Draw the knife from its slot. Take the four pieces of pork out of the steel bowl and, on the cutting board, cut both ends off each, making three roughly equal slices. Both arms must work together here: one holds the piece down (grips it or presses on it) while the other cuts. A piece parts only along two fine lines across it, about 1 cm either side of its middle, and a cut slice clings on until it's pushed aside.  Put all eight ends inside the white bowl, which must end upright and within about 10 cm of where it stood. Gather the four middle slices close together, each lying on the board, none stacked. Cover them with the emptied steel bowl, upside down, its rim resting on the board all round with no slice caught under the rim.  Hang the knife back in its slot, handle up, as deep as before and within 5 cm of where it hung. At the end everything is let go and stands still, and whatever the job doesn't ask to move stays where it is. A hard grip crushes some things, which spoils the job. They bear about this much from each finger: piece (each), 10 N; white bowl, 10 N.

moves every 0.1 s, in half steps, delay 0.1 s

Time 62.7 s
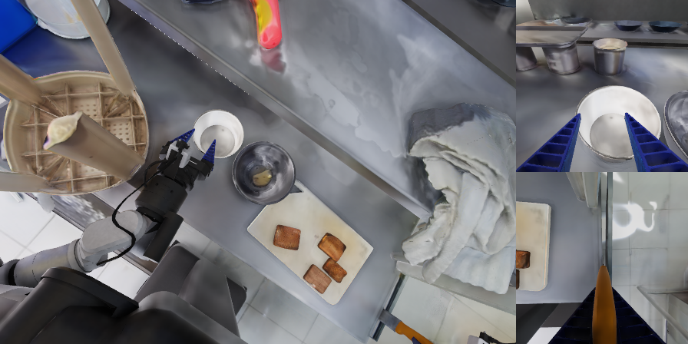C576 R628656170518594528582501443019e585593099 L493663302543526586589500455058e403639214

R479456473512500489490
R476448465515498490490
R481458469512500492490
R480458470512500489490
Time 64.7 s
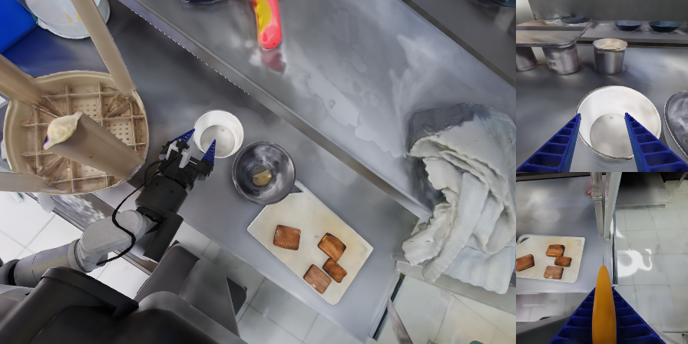C576 R607617153537570562583505445019e537602086 L493663302543526586589500455058e403639214

R498484569498494504490
R504492570503494501490
R509500571506494498490
R512504567508494497490
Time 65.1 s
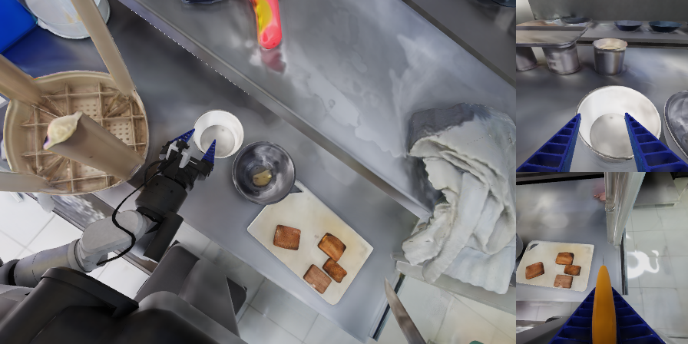C576 R608615167533570563585508447019e546593084 L493663302543526586589500455058e403639214

R514510568510492493490
R519516567513492491490
R518518570514492493490
R510512544509494496490
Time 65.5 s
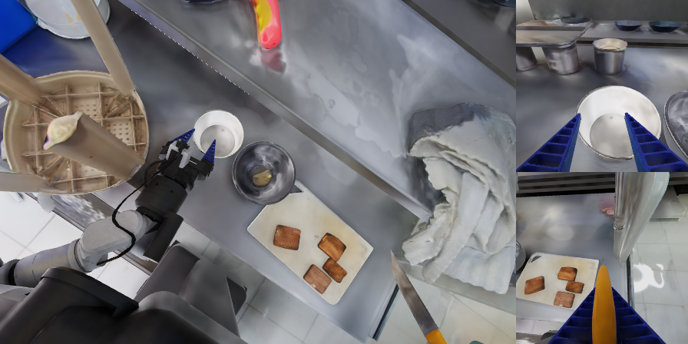C576 R612617181534563570587507452019e553593085 L493663302543526586589500455058e403639214

R509512542508494494490
R519514557513494491490
R517520571516490492490
R508514543511494495490
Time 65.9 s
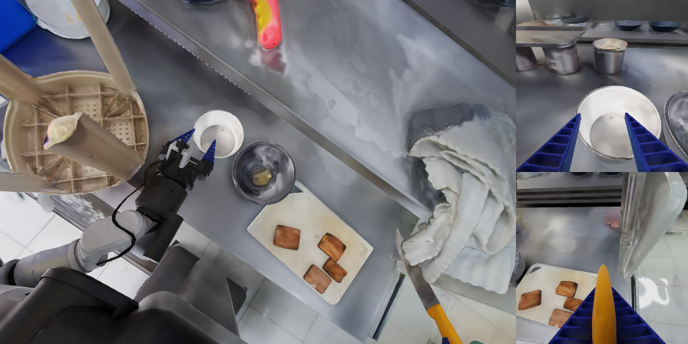C576 R616620191534555576590506456019e559595086 L493663302543526586589500455058e403639215

R509512542509494496490 L526504485500506507500
R519514557513494491490 L552508470499510513500
R520518569515492490490 L566506462497514514500
R508512543509494496490 L542502476498510508500
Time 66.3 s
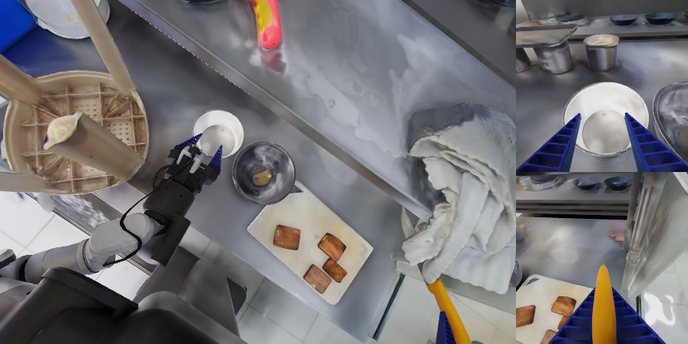C576 R619623202533546582592504460019e565597088 L499664298545529584587506451058e406642217

R508512540509496496490 L542500476497510507506
R515514555515494490490 L554506469496512512506
R513520566518492490490e542538527 L567500464496516512500
R507514539509496496490 L541500479499510506500
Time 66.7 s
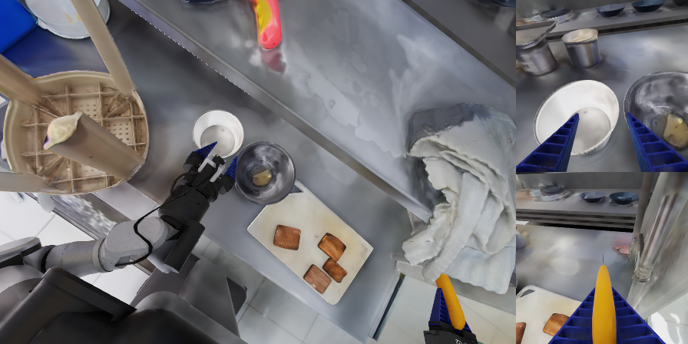C576 R622626212533537587593502464019e572600091 L509666292550535579582512444063e412646222

R493514529508494494490 L541496479497512507500
R488518535513492487490 L554502469495516513500
R483524538514492488490 L566492465496520512500e555526528
R466526528514492485490 L564494462495520513505
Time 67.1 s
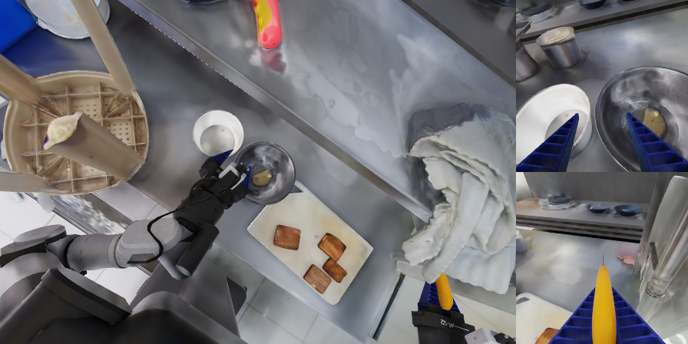C576 R621630219531528591595498469019e574607094 L519666286554542573574517435063e420650228

R450530519515492483490 L561494461492520513505
R447528514513492487490 L557492466493520512500
R442524508513492487490 L549492469495518511500
R435528500512492485490 L544496465494518509500
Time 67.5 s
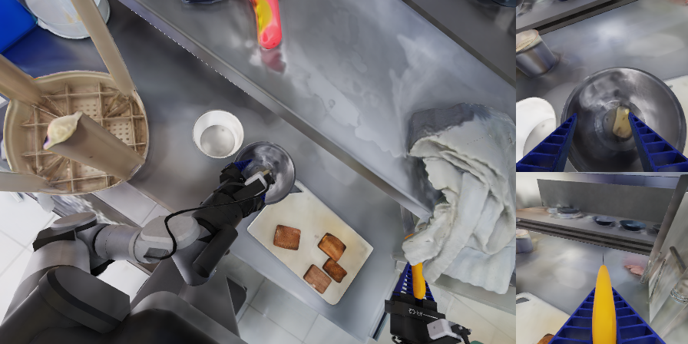C576 R613635223528516595596489473019e567617094 L531665279559551562562520424067e431654234

R430534497510494486490 L543498464492520510500
R456520499507496493490 L527498479496512508500
R456520499507496493490 L523496480496512505505
R446524498512494485490 L525502466494518509505
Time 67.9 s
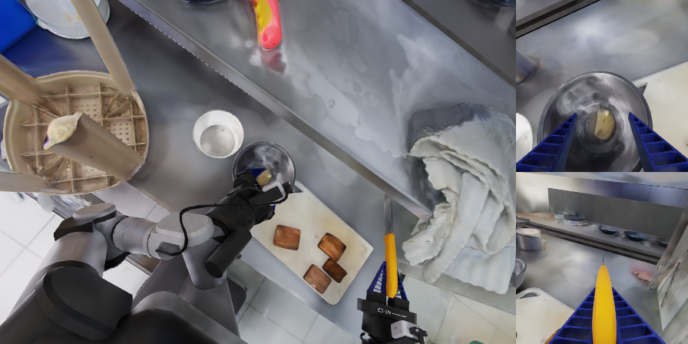C576 R601640223526507596595481476019e558620093 L538665272563557552552519417068e440655239

R435536496510492486490 L530498463494520509500
R459524496506496491490 L520496479496512505500
R459524494507496496490 L513498477497514502500
R447528490510496493490 L512504465493520504500
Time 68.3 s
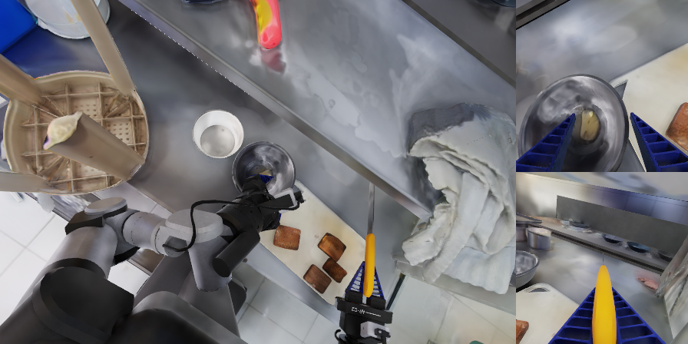C576 R591645222522499598594474479019e555620092 L542665265566563542540518410072e445654242

R437540485510496493490 L515502461492522503500
R440538480509496499490 L509500463494522502500
R444540475508496504490 L506502462494522502500
R445540472509498506490 L504504463493522500500
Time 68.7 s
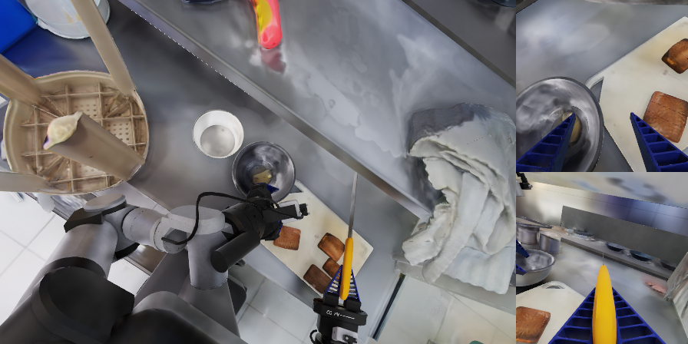C576 R579652219519491598594472480019e552621092 L545667256570566527525513404072e445654244

R446542467508498509490 L505506465494522499500
R449540464508498512490 L501510466494522499500
R451540463507498514490 L500514464493522500500
R468524478506500508490 L498510482496512501500
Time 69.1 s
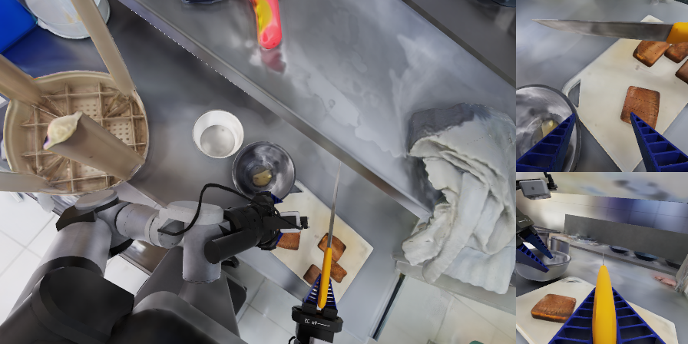C576 R569660212518486597596480480019e549622092 L546668248574566511508508401072e441652245

R467526476506500508490 L500512483496512498500
R457528469509500513490 L503520472494520499500
R453538467507498514490 L500524471494520499500
R469524480506498508490 L500516483497512499500
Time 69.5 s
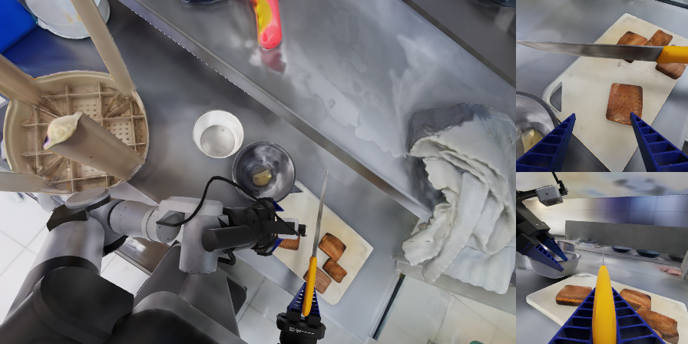C576 R561666206519483597597489479019e546624093 L547670242575566499495504400072e438651246

R474520484504500507490 L500516486496510501500
R474516484504500507490 L505516482497512499500
R474518484504498507490 L503516486497510499500
R481512486504498507490 L501514487497510499500
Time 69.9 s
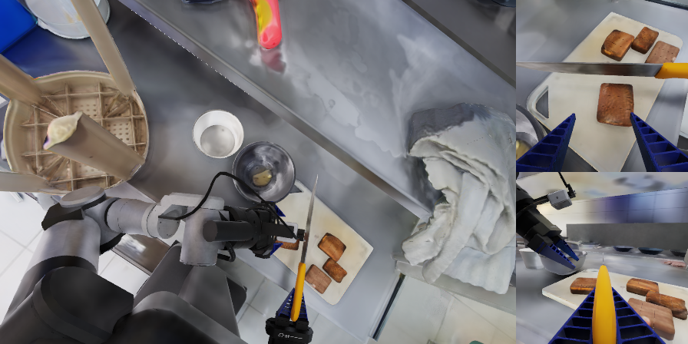C576 R556671202520481596598495479019e544626094 L547673238576565491487502401072e436650247

R484510491 L500512493500506500500
R486506493502500503490 L500510493500504500500
R489504495 L502508492498504501500
R489504495504500502490 L500508493498504501500
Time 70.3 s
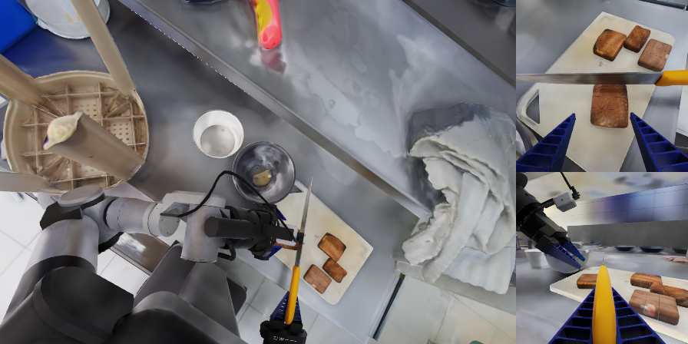C576 R553673199520481596598498479019e543627095 L548675236576564487482501402072e435650247

R492504496 L501506494500504500500
R491504497502500503490 L501506494499504498500
R491502497 L499506496500504500500
R493500497 L497506499
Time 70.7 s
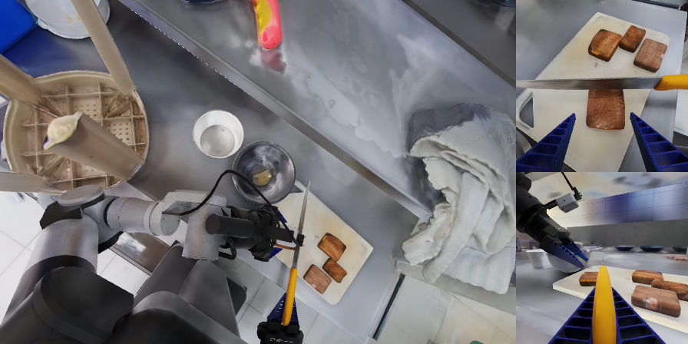C576 R551675198520480596598500479019e542628096 L548676235576564484480500402072e435650248

L498504501
hold
R498496501
R498496501
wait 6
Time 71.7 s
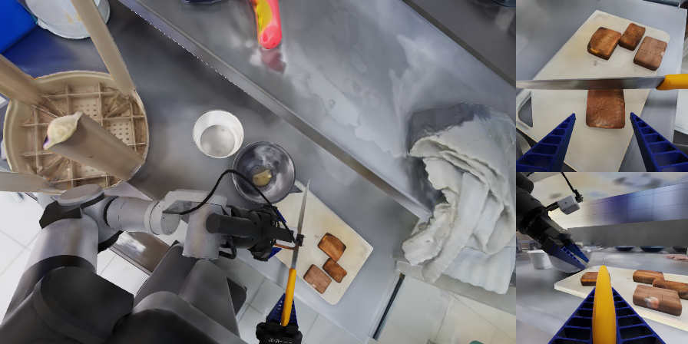C576 R551675198520480596598500479019e542628096 L548676235575564484479500402072e435650248

L504516495500504500500
L507530493500506500500
L507532496498506501500
L505526497
L504518499
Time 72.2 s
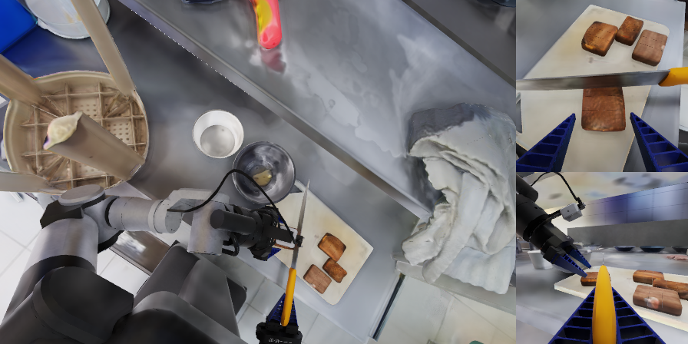C576 R551675198520480596598500479019e542628096 L549681234574564481475500403072e435650248

L502514499
L501512497
L501514497
L501514497
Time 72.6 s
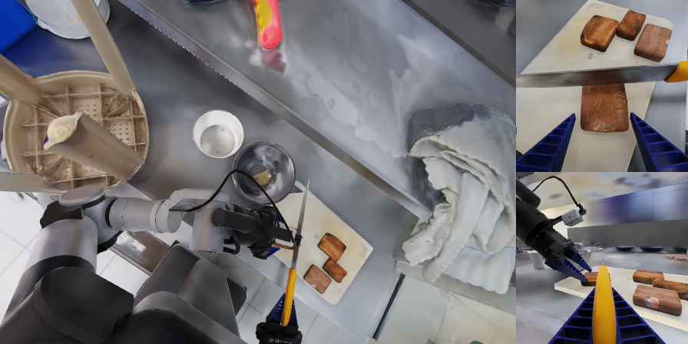C576 R551675198520480596598500479019e542628096 L549684234574564481475500403072e435650247

L501514497
L501510497
L501504497499502498495
L502500496499502498495
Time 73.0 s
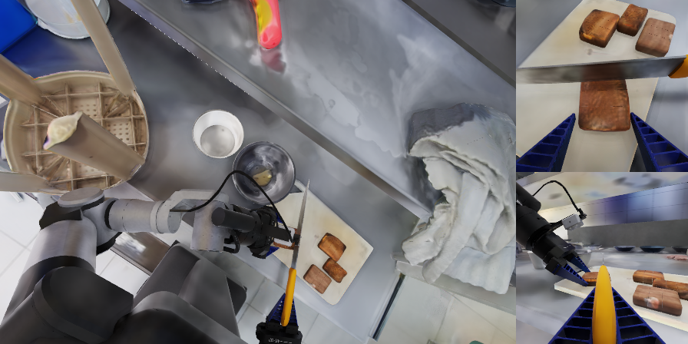C576 R551675198520480596598500479019e542628096 L549686234574564481475500403071e434650246

L500502500500500500495
L500500500500498500495
L500500500500498500495
L501500497498500501495
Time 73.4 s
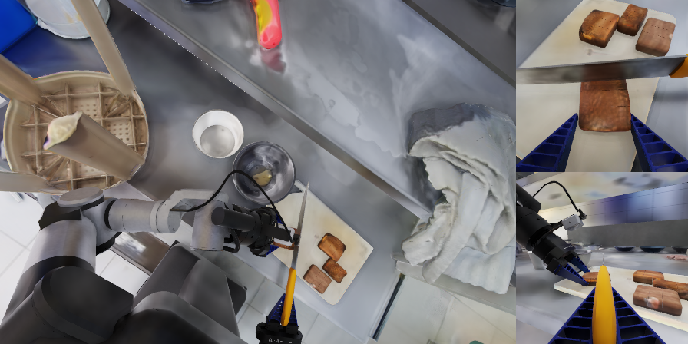C576 R551675198520480596598500479019e542628096 L550687234574564481474501403064e434650246

L501500497498500501495
L503498501500500500495
L501500502500500500495
L501500502500500500495
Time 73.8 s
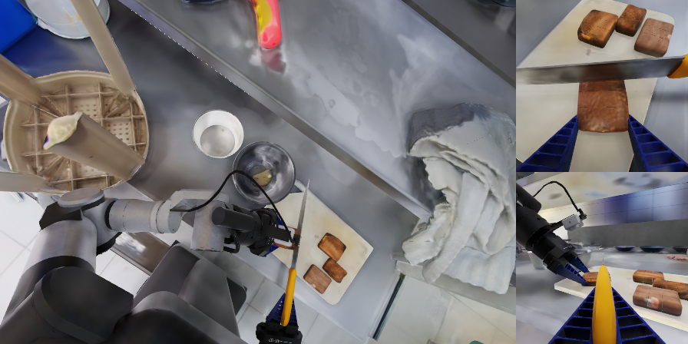C576 R551675198520480596598500479019e542628096 L549687234574564480474500403058e435650246

L500500500500500500495
L500500500500500500495
L500500500500500500495
L500500500500500500495
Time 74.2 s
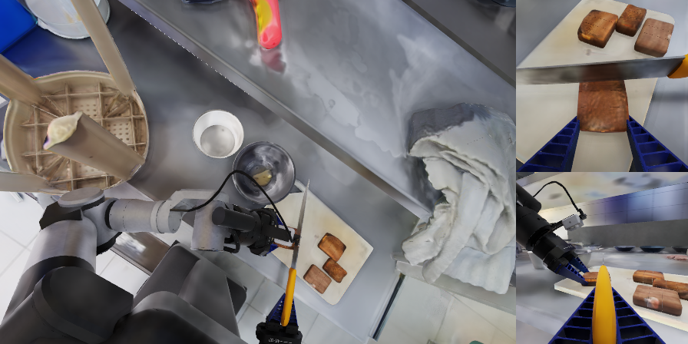C576 R551675198520480596598500479019e542628096 L550687234574564480474500403055e435650246

L500500500500500500508
hold
hold
hold
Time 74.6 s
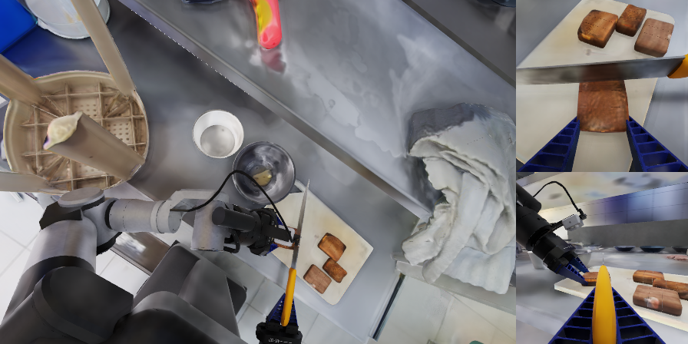C576 R551675198520480596598500479019e541629096 L550687234574564480474500403054e435650246

hold
R490512507500502500490
R479522512500506500490
R484532508
R494536502
R500538500
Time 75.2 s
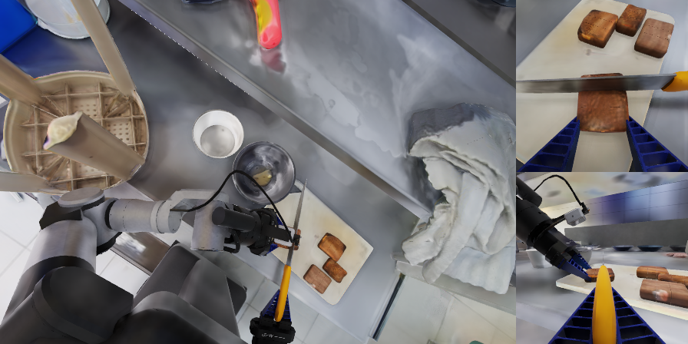C576 R548679200523479595597500477019e538632099 L550687234574564480474500403054e435650246

R500538500
R512520492
R522508485
R530502480
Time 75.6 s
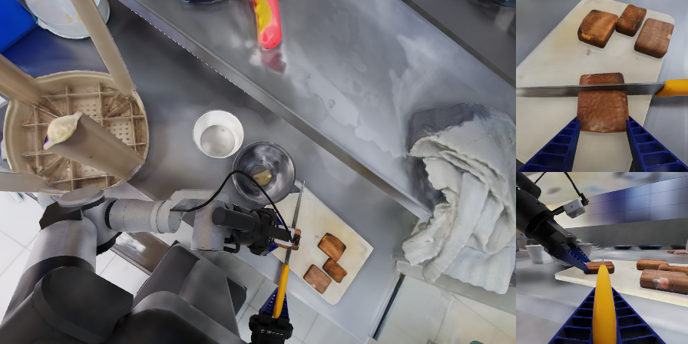C576 R548683199522479595597501477019e538635101 L550687234574564480474500403054e435650246

R536500478
R517470489
R498442501
R493450504
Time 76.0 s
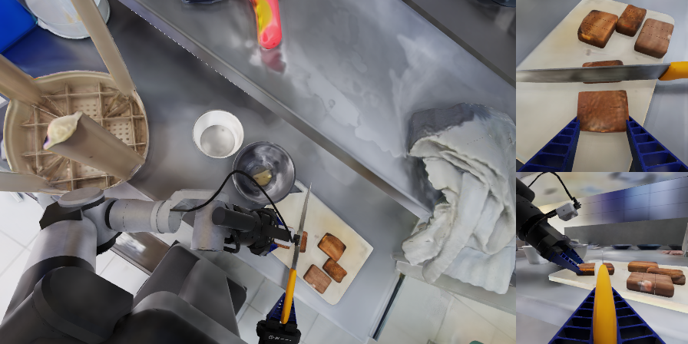C576 R552679197523480595597501477019e540632099 L550687234574564480474500403054e435650246

R474478518
R452496533
R455498530
R478510515
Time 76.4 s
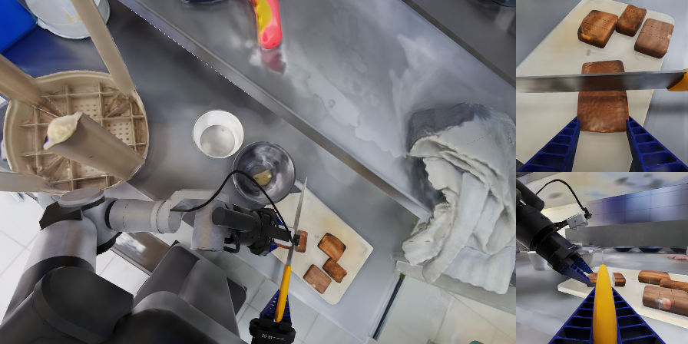C576 R546675201523479595597500477019e537630097 L550687234574564480474500403054e435650246

R490520507
R493530504
R497536502
R500540500
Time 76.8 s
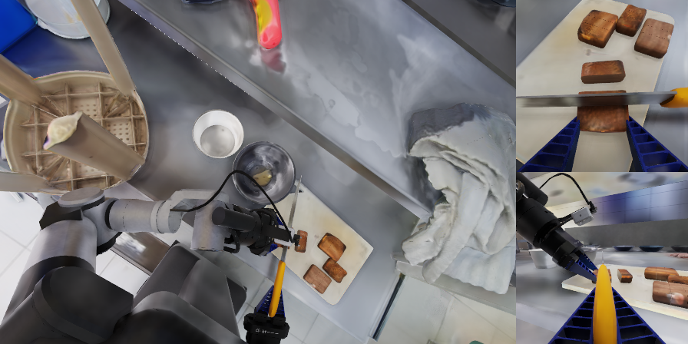C576 R543679203523479595597500476019e535633100 L550687234574564480474500403054e435650246

R500540500
R508520494
R517502489
R515500490 L494482502
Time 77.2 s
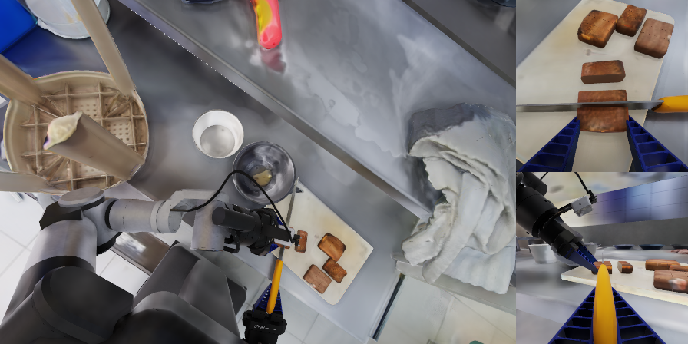C576 R544683202523479595597501477019e535637103 L550687234574564480474500403054e435650247

R511502495 L489470502
L492466503
L494472502
L494476502
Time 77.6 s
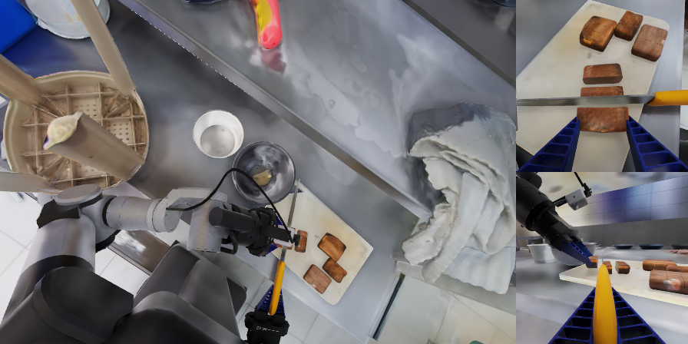C576 R545683202523479595597500477019e536636102 L548682234574565480474499403054e434649248

L495482503
L497486502
L497486502
L496486501
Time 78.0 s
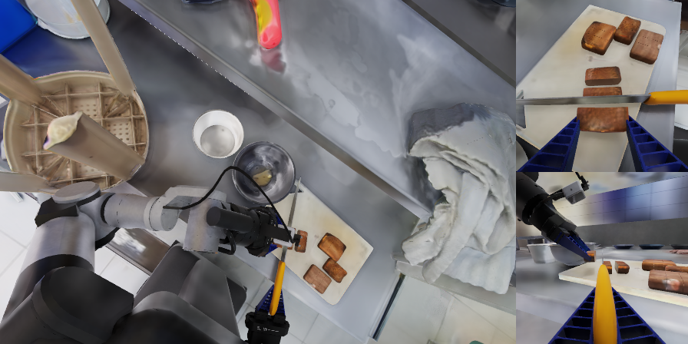C576 R545683202523479595597500477019e536636102 L547679234574564480474500403054e434648249

L496486501
L496488501
L498492501
hold
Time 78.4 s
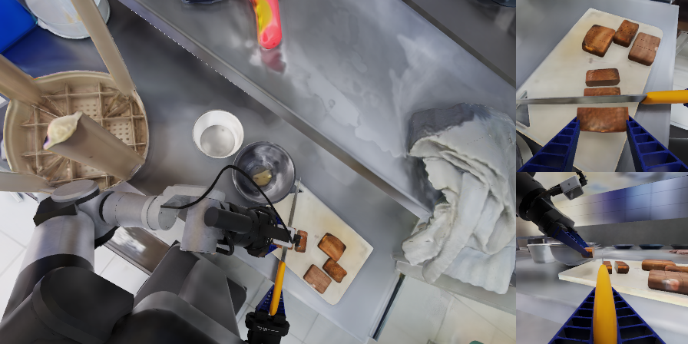C576 R545683201523479595597500477019e536636102 L546676234574564480474500403054e433648250

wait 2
L489480527502486492500
L477460555503470486500
L472462562501466487500
L475468560502468489500
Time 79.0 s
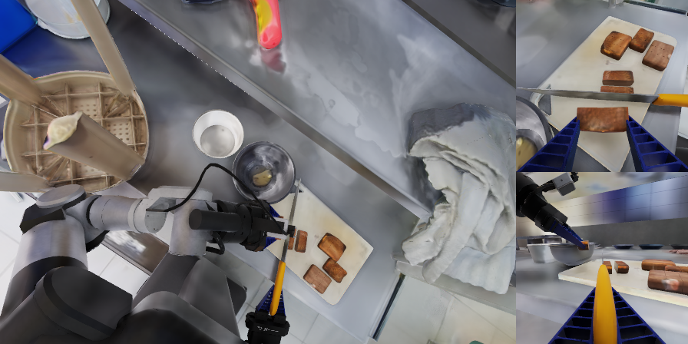C576 R545683201523479595597500477019e536636102 L544671242580560492488502401054e428647247

L481480544502478492500
L481486544500478493500
L477488559502472492500
L483492546501478494500
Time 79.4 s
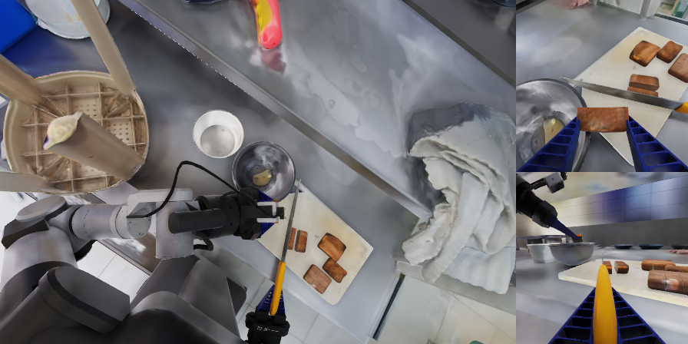C576 R545683201523479595597500477019e536636102 L539667253583555508507504400054e421647241

L481498544499476496500
L478498561501470494500
L481500544499478496500
L480500545499476498500
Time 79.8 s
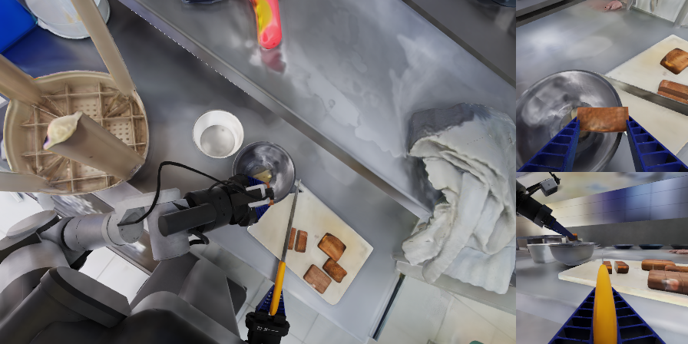C576 R545683201523479595597500477019e536636102 L535666264582552524525504403054e419649234

L475502560499468498500e516520456
L482502541499478498500e514516464
L478502542497476499500
L469500557498468501500
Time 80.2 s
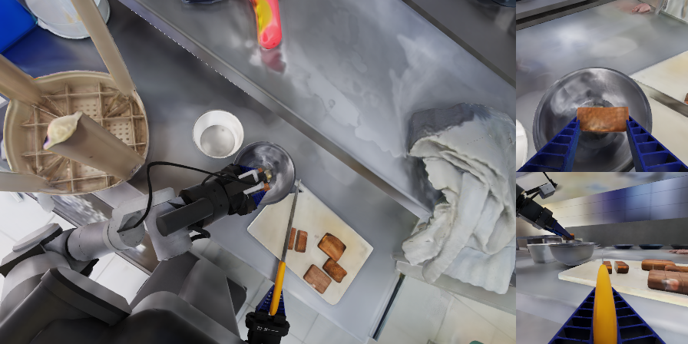C576 R545683201523479595597500477019e536636102 L531666274577551538542503409054e421651227

L478500542500478500500
L478498542498478501500
L468496556497470502500
L475492546498476501500
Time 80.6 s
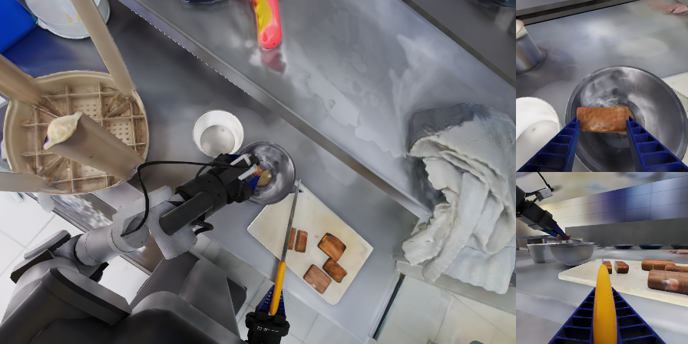C576 R545683201523479595597500477019e536636102 L525666284568552552559503419054e425654225

L475496546497478502500
L466498557495474503500
L471494553497476502500
L470498552494478502500
